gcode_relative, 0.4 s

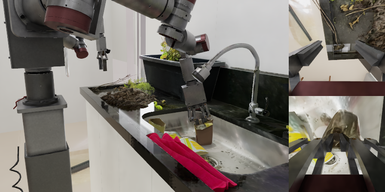R 551 -221 -57, 24 -11 -96, 87 -41 27, 16. L 322 453 120, 3 -3 -100, -3 -100 3, 82. Camera -83 -1011 326, 41 88 -24, 91 -42 0

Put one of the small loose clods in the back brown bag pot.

T1 G91 G1 X0.7 Y-0.5 Z-0.4 A0.0 B0.0 C0.0 S29.7
